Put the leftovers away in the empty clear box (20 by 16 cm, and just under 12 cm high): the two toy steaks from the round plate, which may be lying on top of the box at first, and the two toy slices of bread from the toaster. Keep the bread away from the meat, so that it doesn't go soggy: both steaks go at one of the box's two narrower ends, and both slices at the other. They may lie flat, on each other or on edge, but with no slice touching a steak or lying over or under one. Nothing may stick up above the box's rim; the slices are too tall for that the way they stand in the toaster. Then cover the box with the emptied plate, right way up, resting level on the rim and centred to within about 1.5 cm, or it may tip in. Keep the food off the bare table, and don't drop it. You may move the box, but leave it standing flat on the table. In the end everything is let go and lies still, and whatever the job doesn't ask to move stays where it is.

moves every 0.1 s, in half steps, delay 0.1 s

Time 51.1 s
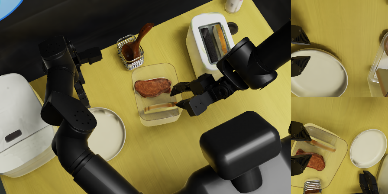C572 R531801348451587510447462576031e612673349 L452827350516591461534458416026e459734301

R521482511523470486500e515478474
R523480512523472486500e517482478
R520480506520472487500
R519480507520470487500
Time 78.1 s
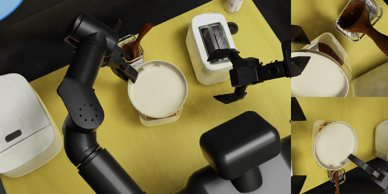C572 R553782357438577515482468593108e660678330 L493807367541590484582456465027e466722306

L487472506501500503540
L487472506501500503540
L485474505502500501540
L482474505500500500540
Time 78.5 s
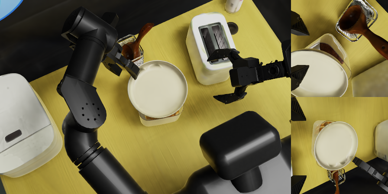C572 R553782357438577515482468593108e660678330 L491801368541590484582456464071e467718306

L484474506500500500530e511478502
L486474507501500503517
L482472505501500503507
L482472505
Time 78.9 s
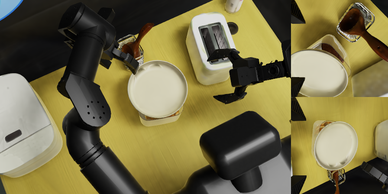C572 R553782357438577515482468593108e660678330 L489796369541590484582456464106e469715306

L487482506
L492488505
L496494502
L497496501
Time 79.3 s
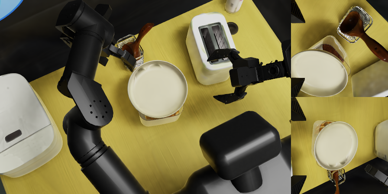C572 R553782357438577515482468593108e660678330 L486792370541590484582456464108e470714306

hold
hold
hold
hold
hold
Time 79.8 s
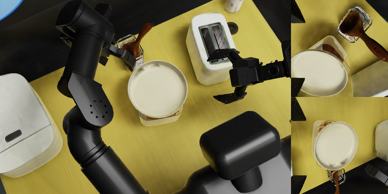C572 R553782357438577515482468593108e660678330 L486792370541590484582456464108e470713306

hold
hold
hold
hold
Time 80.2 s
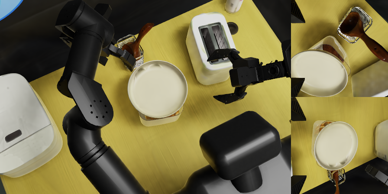C572 R553782357438577515482468593108e660678330 L486792370541590484583456464108e470713306

hold
hold
hold
hold
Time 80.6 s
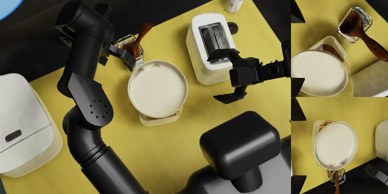C572 R553782357438577515482468593108e660678330 L486792370541590484583456464108e470713306

hold
hold
hold
hold
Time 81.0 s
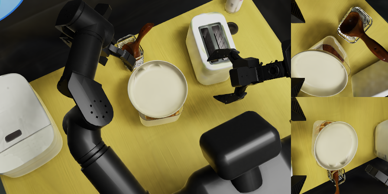C572 R553782357438577515482468593108e660678330 L486792370541590484583456464108e470713306

done
